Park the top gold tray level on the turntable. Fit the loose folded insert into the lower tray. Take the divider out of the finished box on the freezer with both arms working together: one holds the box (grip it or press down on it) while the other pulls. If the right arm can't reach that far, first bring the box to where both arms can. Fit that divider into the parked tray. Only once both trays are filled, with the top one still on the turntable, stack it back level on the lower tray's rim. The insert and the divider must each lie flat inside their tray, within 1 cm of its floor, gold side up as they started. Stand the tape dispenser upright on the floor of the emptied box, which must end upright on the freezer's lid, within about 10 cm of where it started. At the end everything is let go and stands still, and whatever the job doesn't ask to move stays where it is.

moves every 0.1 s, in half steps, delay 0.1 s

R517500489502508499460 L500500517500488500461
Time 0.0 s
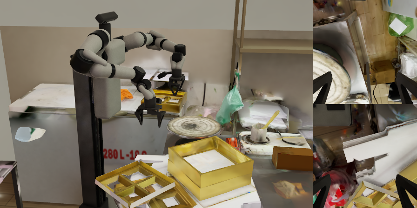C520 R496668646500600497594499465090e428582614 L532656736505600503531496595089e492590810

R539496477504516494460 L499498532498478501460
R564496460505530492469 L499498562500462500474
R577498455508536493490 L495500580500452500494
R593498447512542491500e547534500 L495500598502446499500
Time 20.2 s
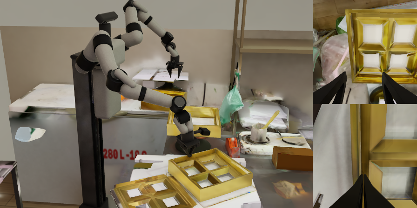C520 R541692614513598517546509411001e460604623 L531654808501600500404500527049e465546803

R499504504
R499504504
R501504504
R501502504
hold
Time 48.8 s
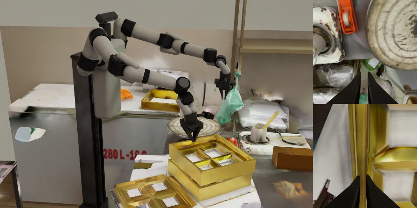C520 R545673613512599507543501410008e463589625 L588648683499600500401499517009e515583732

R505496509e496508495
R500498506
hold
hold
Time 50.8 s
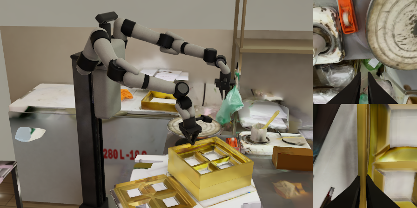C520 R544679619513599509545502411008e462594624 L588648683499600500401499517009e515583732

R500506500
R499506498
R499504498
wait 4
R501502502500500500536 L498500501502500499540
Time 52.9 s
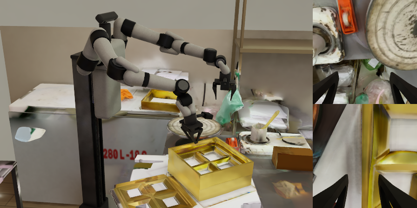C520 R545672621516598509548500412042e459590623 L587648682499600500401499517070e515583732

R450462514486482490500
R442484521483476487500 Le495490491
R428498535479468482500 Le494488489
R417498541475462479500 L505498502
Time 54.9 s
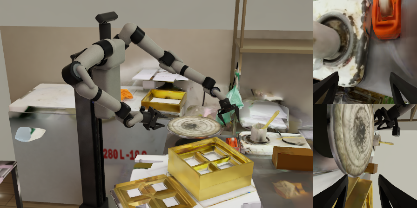C520 R515668657586531541530405509042e416600613 L605693699534581453407537497071e516615756

R478590538499468481500e438674533 L480562499483496494500e482552504
R484608542501478491500e451670552 L481552494485496495500e484544502
R504598545505494502500e471642560 L485532493491498499500
R527564544505502507500 L490512491
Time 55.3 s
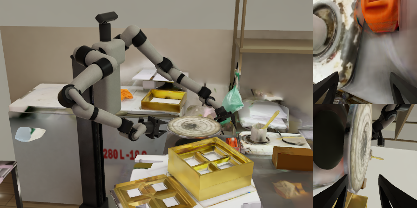C520 R515683662581524553520403513042e410623618 L602704700538576447409540492071e513622757

R542518534 L497498492
R544504522
R523506511e504534522
R507508506e495522517
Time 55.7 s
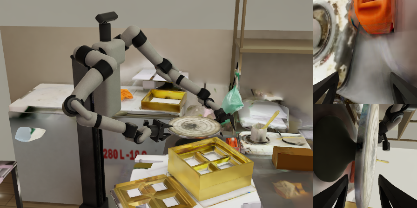C520 R522684668581522554519403512042e411635624 L602703699538575446409540492071e513623757

R498512501
R498510501
R498508501 L498504501
R498508501 L499504503
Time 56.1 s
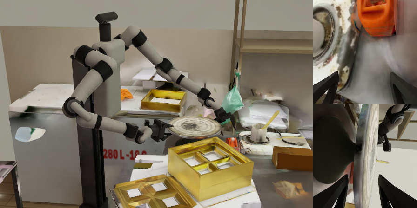C520 R522684667582523553519403513042e410637625 L602703699538575446409540491071e513623757

R498506501
hold
hold
hold
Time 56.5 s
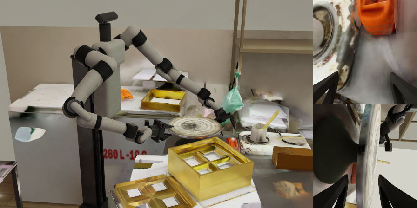C520 R522685668582523553519403513042e410637625 L602703699538575446409540491071e513623757

R500502500500500500460
R500502500500500500460
R502500499499500498473
R502498499499500498487
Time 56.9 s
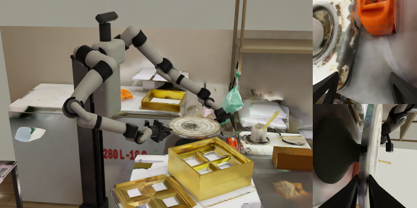C520 R522685668581524553520403514015e410637625 L602703699538575446409540491071e513623757

R502496499499500498487
R500498500500500500487
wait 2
R492498495
R482498492
R476498494
R472498489e474498503
R482498492e476510511 L499506485496498501500
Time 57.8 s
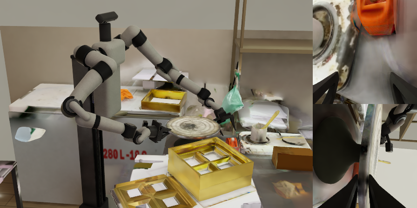C520 R519685667582524553520403514015e408636625 L602703699538575446409540491071e513623755

R492500496 L497512474492496503500
L494512462492498503500
L488516462492500503500
Re489518517 L487516464495498504500
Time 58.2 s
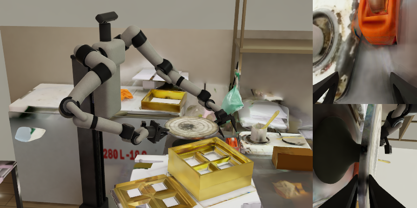C520 R518685666582523553519403513015e405638627 L602704693539572443409539488071e513624751

Re486522520 L488514466497498503500
L490508467
L493506469
L492508473
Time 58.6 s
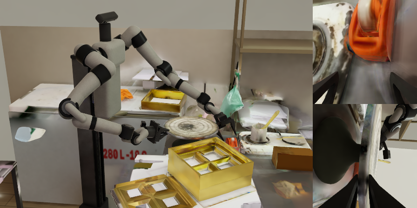C520 R518685666582523553520403513014e404640629 L601705686539571442409539487071e512626746

Re490520521 L491510476
R501496502e490520521 L493508488
L496508499
L498508507
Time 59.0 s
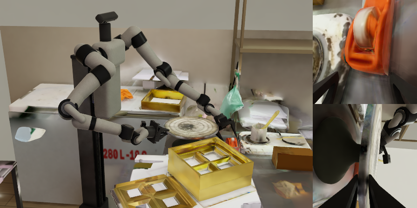C520 R518685666582524553520403513014e403641630 L600705682539571441409539486071e512626743

L498508507
L498508505
L496508506
L497506503
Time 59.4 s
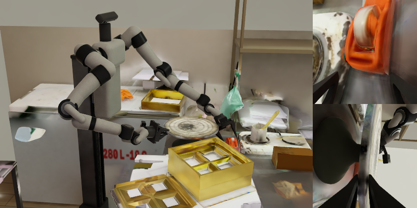C520 R518685666582524553520403513014e403641630 L600705683539571442409539486071e512626743

L499502503
hold
L501502504
hold
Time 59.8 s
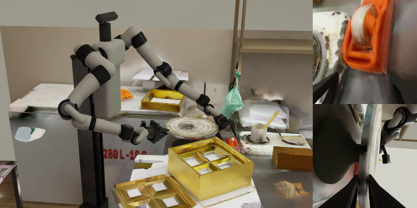C520 R518685666582524553520403513014e403642631 L600706683539572442409539486071e511626743

hold
L497502497
hold
hold
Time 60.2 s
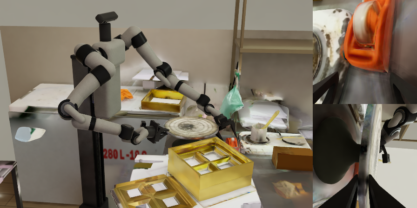C520 R518685666582524553520403513014e403642631 L600706684539572443409538486071e511626743

L499498496
hold
hold
L503498503
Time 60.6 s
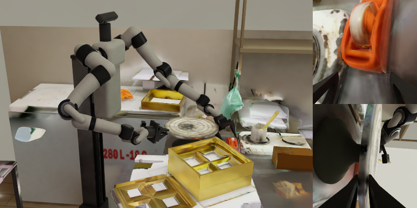C520 R518685666582524553520403513014e403642631 L600706683539572442409538486071e511627743

L503498501
hold
L501500497
L500500494
L498498488
L495502485
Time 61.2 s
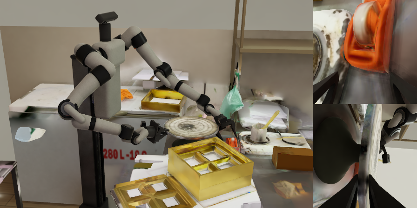C520 R518685666582524553520403513014e403642631 L600705683539572442409538486071e511627742

L497502486
L497502486
L495504485
L495502485
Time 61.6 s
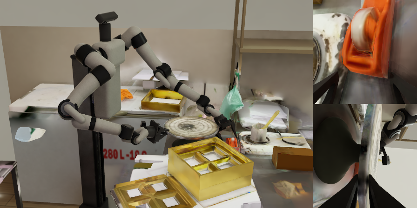C520 R518685666582524553520403513014e403642631 L600706681539572443409539486071e511627740

L493504486
L495500485
L496500484
L496498484
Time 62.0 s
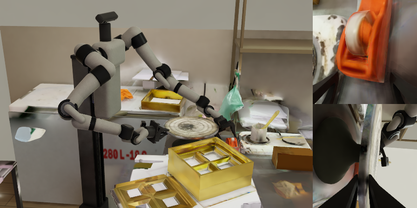C520 R518685666581524553520403513014e403642631 L600707679539572443409538486071e510628739

L496498482
L496498482
L498498484
L497500486
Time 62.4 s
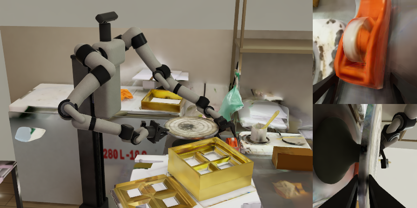C520 R518685666581524553520403513014e403642631 L599707677539572443409538486071e510629737

L496500489
L497498491
L500498494
L500496494
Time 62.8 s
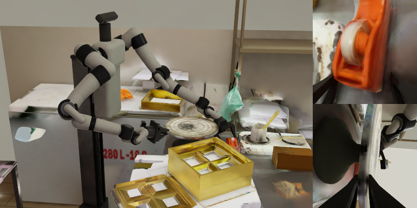C520 R518685666581524553520403513014e403642631 L599707677539573443409538486071e509630736

L497498492
hold
L500500500
hold
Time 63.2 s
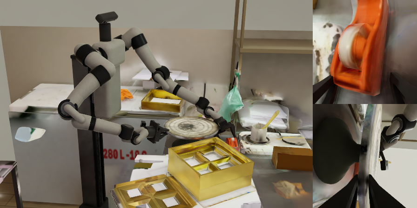C520 R517685666581524553520403513015e403642631 L598707676538572442408537486071e509630736

hold
hold
hold
L502500499500500500495
L502502499500500500495
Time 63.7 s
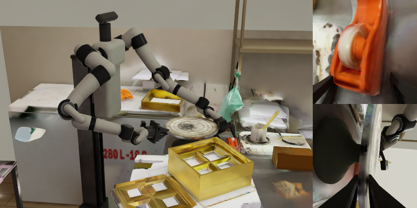C520 R517685666581524553520403513015e403642631 L599707676539572443409538487070e509630736

L499500498499500503490
L494502496499502503490
L500502500500502500490
L501502502500502500490
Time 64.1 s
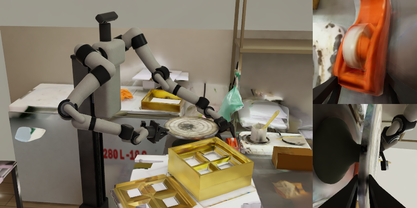C520 R517685666581524553520403513015e403642631 L599706676539572443409538486057e508630736

L495504498501500502490
L496504501501500502495
L500500500500500500495
L500500500500502500495
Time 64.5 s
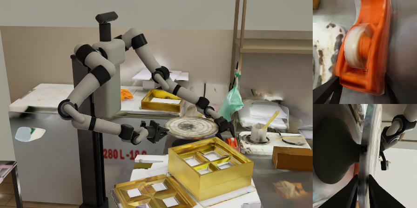C520 R517685666581524553520403513015e403642631 L599706676539572442409538485056e508630736

L500500500500502500505
L498500507
L499500515
L498502524
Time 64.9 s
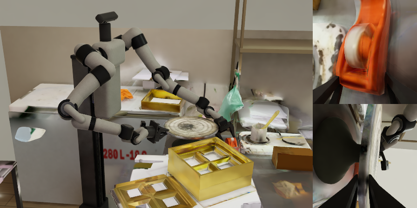C520 R517685666581524553520403513015e403642631 L599706676539571441409538486056e509630738

R503500497 L501504532503498501500
R503500497 L504504535
R504500494 L506504538
R504500494 L506502540
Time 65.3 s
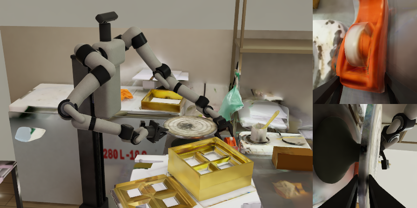C520 R517685667580524554520403513015e403642631 L598706679538571440408537486055e510628743

R504500494 L509502548
R504500494 L511502553504496501500
R502500495 L511502560504494499500e494514549
R502500495 L513502565506492498500e491516552
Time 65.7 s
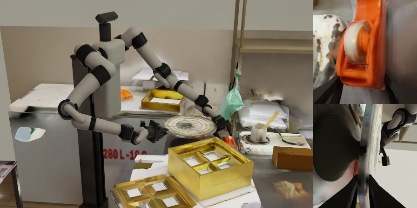C520 R517685667581524554520403513015e403642631 L596706683537571440408537487055e510629749

L514502567504494499500
L513504564504494499500
L510502556504496499505
L509504554504496499500
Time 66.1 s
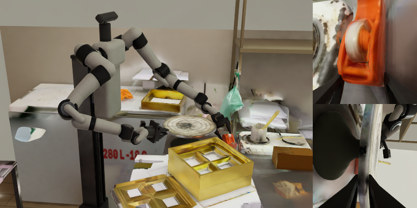C520 R517685667581524554520403513014e403642631 L597706691538571441408537486054e509630757

L508502552504494499500
L508504540504496499500
L509506531504496499500
L509502518
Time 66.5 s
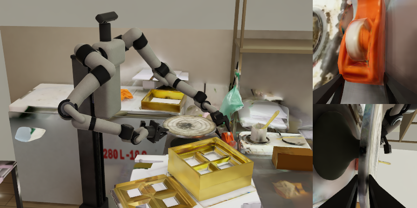C520 R517685667581524554520403513014e403642631 L597705695538571441408537485053e509630761

L509502518
L511502517
L509502518
L505504515
L505504513
L505506513
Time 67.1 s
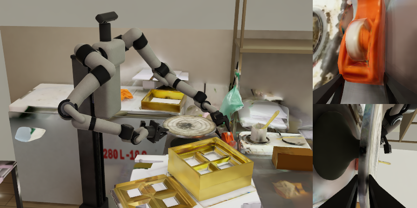C520 R517685667581524554520403513014e403642631 L597705695538571441408537485053e509631761

L505504513504498499516
L505504513504498499516
L505502509502498499511
L504494494
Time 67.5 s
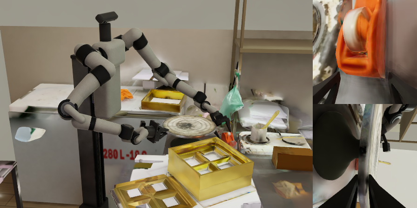C520 R517685667581524554520403513014e403642631 L597707699539573443408537485067e509631762

L503490490
L503492490
L502496493
L500494489498498505500
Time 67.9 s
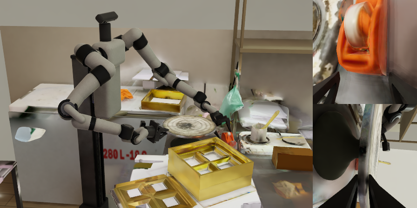C520 R517685667581524554520403513014e403642631 L597707698539573443408537485067e509631761

L500496489497496510500
L502494489498496511500
L502494489498496513500
L500494487497496514500
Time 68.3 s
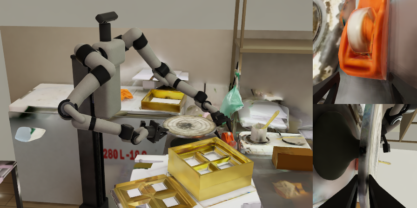C520 R517685667581524554520403513014e403642631 L598707697537574444407532481067e509630759

L500496487497496514500
L498496490497496514500
L498496490497496514500
L500496487497498514500
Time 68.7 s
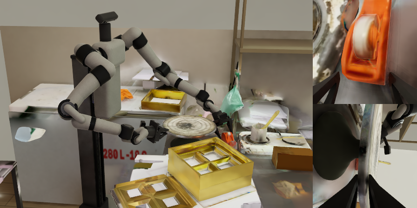C520 R517685667581524554520403513014e403642631 L598706695533576444405524478067e511629756

L499496485498498513500
L499494481498498513500
L500492477498498511500
L499492475500498511500
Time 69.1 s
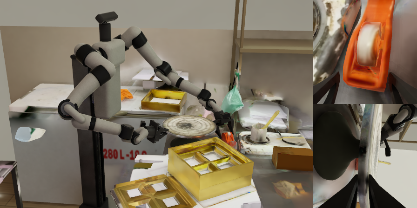C520 R517685667581524554520403513014e403642631 L599705693528578444405516475067e512626751

L496494472499498509500
L496494472499500509500
L497494474498500507500
L497494474498500505500
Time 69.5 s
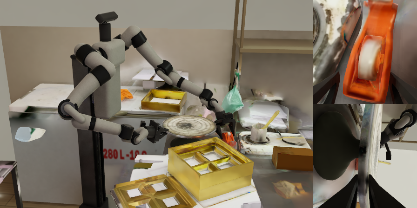C520 R517685667581524554520403513014e403642631 L599705689526579444405512472067e513624745

L494494472498502505500
L495494474498502507500
L495494474498502507500
L492498477
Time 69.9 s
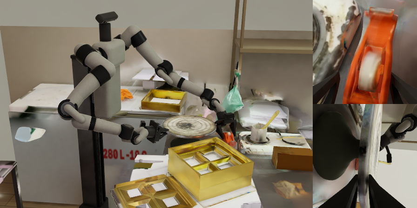C520 R517685667581524554520403513014e403642631 L600703686524579444405510472068e513623741

L490500484
L490506495
L495504498
L496502499
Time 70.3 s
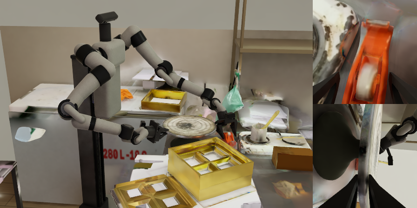C520 R517685667581524554520403513014e403642631 L600702684524579444404509472068e513623739

L494506500
hold
hold
L497502497
